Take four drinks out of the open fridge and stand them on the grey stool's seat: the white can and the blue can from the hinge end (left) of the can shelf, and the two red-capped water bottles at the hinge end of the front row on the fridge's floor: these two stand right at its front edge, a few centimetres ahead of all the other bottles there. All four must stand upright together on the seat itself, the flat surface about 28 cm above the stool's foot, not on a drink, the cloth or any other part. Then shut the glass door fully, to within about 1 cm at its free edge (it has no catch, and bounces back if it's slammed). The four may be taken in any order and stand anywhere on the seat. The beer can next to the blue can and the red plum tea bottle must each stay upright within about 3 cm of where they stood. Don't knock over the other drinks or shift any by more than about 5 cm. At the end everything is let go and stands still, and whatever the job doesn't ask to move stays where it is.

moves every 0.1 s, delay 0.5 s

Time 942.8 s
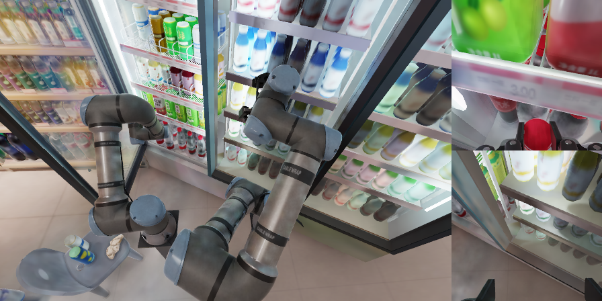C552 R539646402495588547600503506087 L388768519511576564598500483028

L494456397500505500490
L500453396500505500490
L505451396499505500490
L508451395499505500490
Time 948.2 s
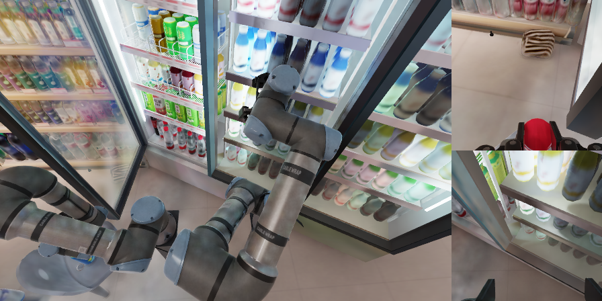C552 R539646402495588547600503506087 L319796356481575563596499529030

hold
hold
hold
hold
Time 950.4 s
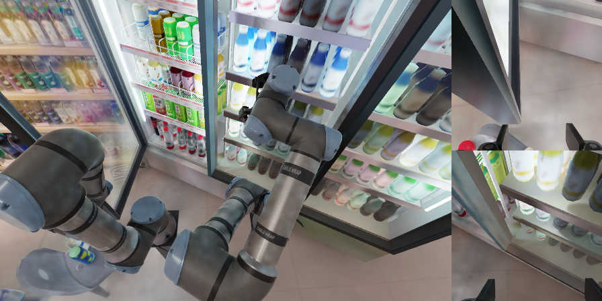C552 R539646402495588547600503506087 L359747358506585553599500489061

L527502604502506499500
L521509609503502499500
L519515612503498499500
L518518613503496499500
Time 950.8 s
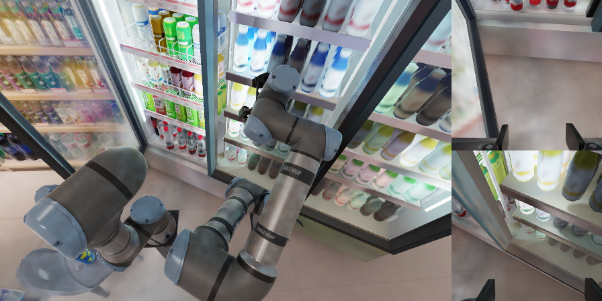C552 R539646402495588547600503506087 L377735370518585549594500466061

L520522613503494499500
L522524613503493498500
L524526612504492498500
L525528611504491498500
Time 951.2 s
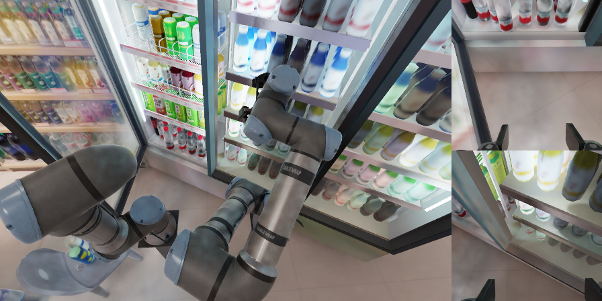C552 R539646402495588547600503506087 L384734394522585549591500459061

L527531610505490498500
L529533609506490498500
L530535608507489498500
L531536607507489498500
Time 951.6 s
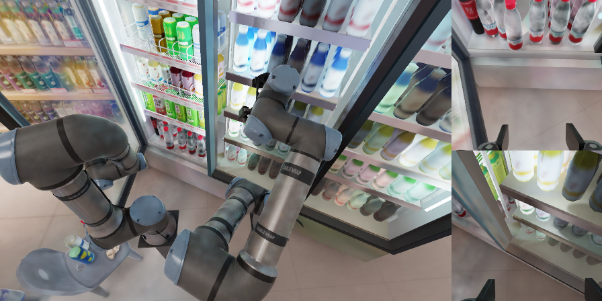C552 R539646402495588547600503506087 L388739421520583551593500463061

L532537606507490498500
L532538605507490498500
L529539605506493498500
L527539604504494499500
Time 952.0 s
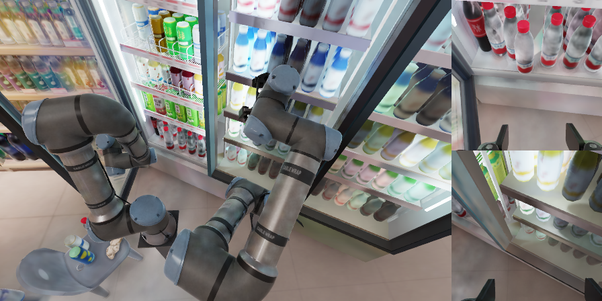C552 R539646402495588547600503506087 L393745444518582555595500469061

L522535591503497499500
L518530579
L512522554
L507514534
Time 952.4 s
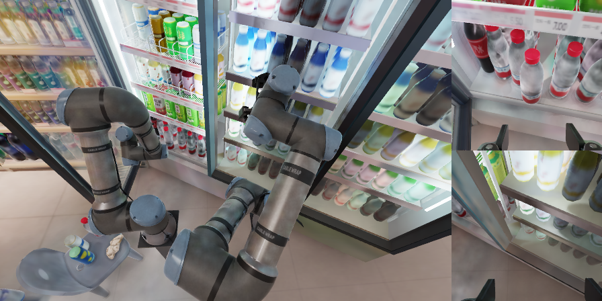C552 R539646402495588547600503506087 L401755473513578562598500479061

L504508519
L502505509
L501503504
L500503502
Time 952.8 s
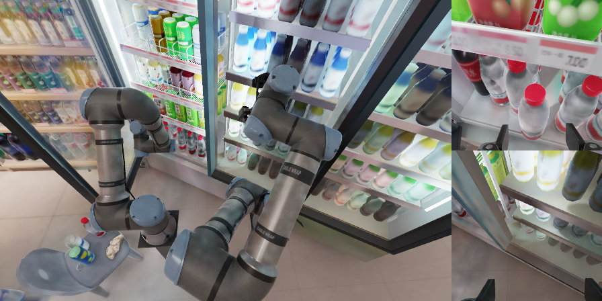C552 R539646402495588547600503506087 L406763496512575565598500482061

L500502500
hold
hold
hold
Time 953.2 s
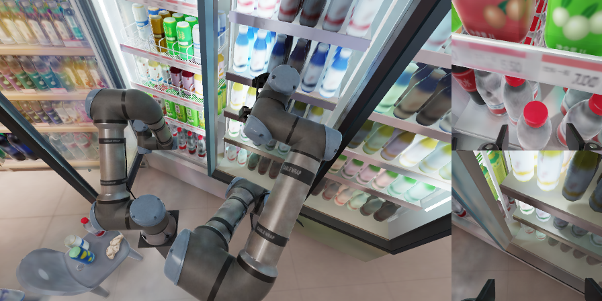C552 R539646402495588547600503506087 L407765502512575565598500482061

hold
hold
L502506506
L503511513
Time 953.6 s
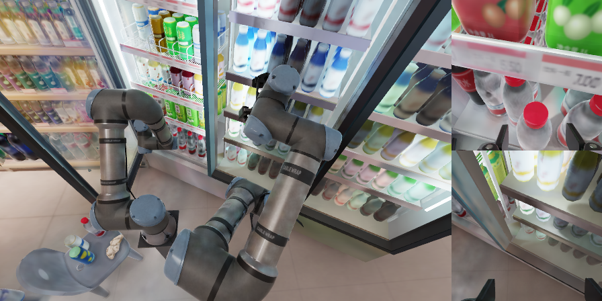C552 R539646402495588547600503506087 L408766502512575565598500482061

L504516519
L505518522
L504517521
L503516518
L502511513500499500476
L502508509500499500476
L501505506500500500460
L501503504500500500460
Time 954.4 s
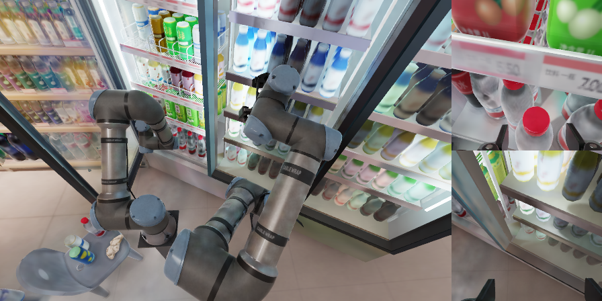C552 R539646402495588547600503506087 L408769506512575565598500482061

L500501502500500500460
L500501501500500500461
L500500501500500500471
L500500501500500500471
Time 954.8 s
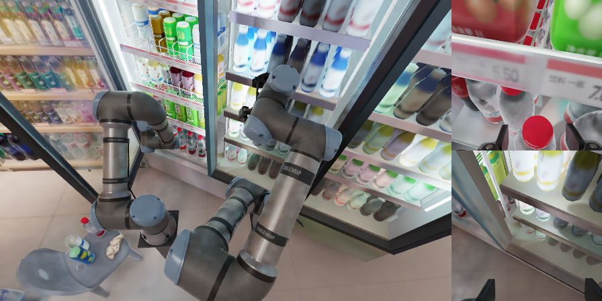C552 R539646402495588547600503506087 L409772509512575565598500483057

L500500501500500500471
L500496501
L500492500
L500488500
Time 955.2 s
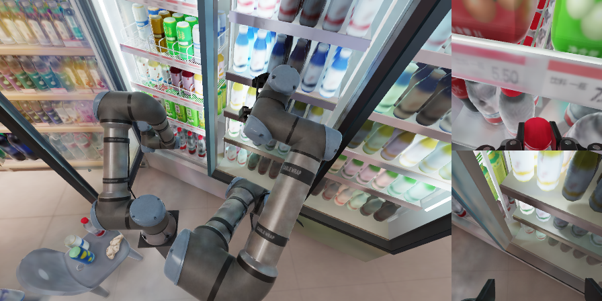C552 R539646402495588547600503506087 L409772510512575565598500483028

L500485500
L500485501
L500489501
L500492501
L500494501
L500495500
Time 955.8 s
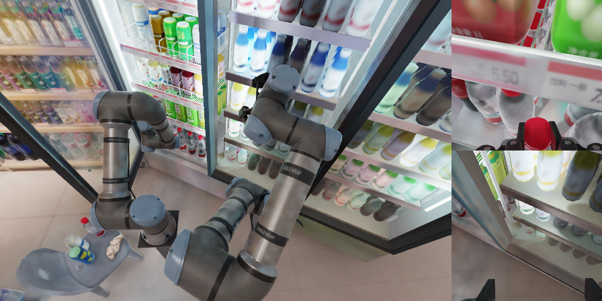C552 R539646402495588547600503506087 L409772510512576564598499483028

L500496500
L500497500
L500498500
hold
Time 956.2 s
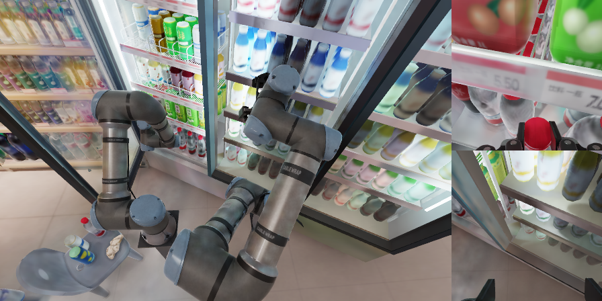C552 R539646402495588547600503506087 L409770510512576564598499483028

hold
hold
hold
hold
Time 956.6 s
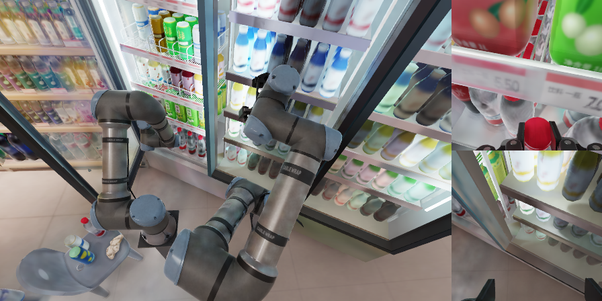C552 R539646402495588547600503506087 L409769510512575565598500483028

L494499486
L487498472
L477492448499501500490
L469487429
L466477415499504501490
L466468406499506501490
L469460402499507501490
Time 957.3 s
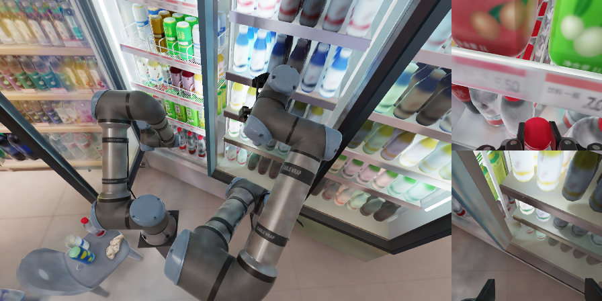C552 R539646402495588547600503506087 L409768509512575565599500483028

L472454401499508500490
L476451400500508500490
L478450399500508500490
L481450398500508500490
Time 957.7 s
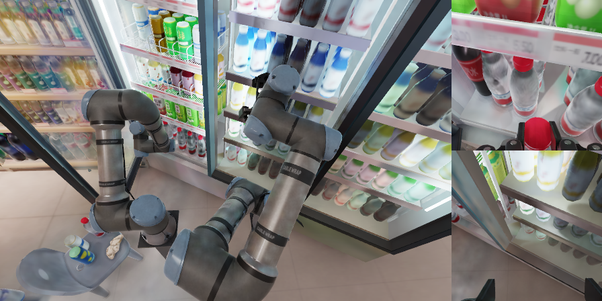C552 R539646402495588547600503506087 L402765494512576564598500482028

L483450397500508500490
L484451396500507500490
L485452396500507500490
L486454395500506500490
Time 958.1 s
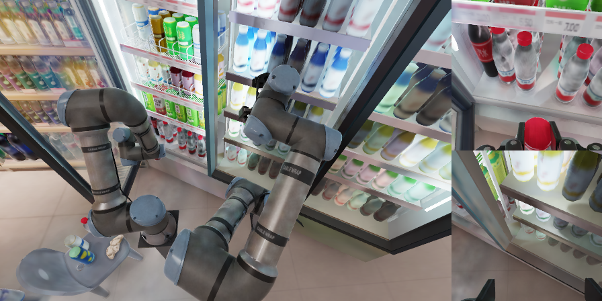C552 R539646402495588547600503506087 L395755471516576563597500476028

L487456395500505500490
L488459393500504500490
L488462392
L489466391500500499490
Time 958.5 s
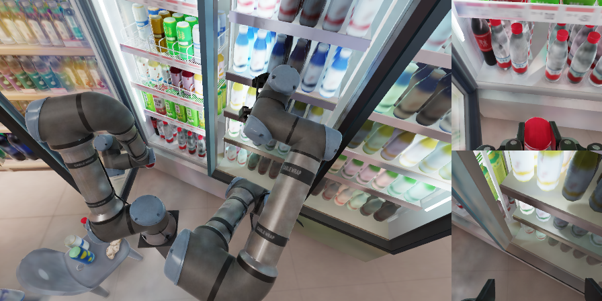C552 R539646402495588547600503506087 L390742446520576562595500470028

L490469390500498499490
L487477390500493499490
L485483389500490500490
L474495393499484500490
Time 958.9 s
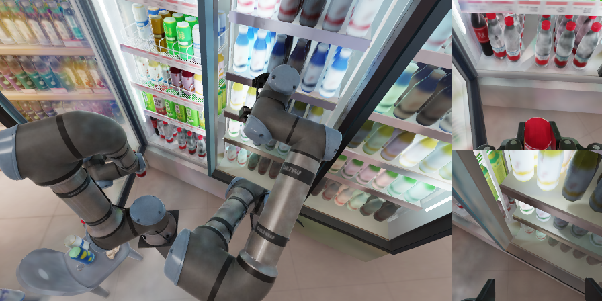C552 R539646402495588547600503506087 L386731421522576561594500465028

L465505397499479500490
L454520405499473500490
L445531412499469500490
L440542417500467499490
